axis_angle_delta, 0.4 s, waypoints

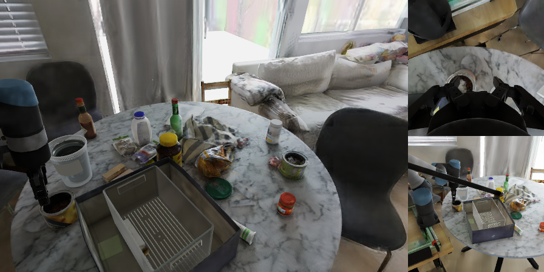R 235 74 77, -11 5 -99, 35 94 1, 85. Camera 138 -516 557, 68 47 -57, 58 -82 2

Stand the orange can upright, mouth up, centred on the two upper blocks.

position: 4.3 -4.1 0.2; rotation: -0.04 -0.22 0.97 33.5; gripper: 8.5
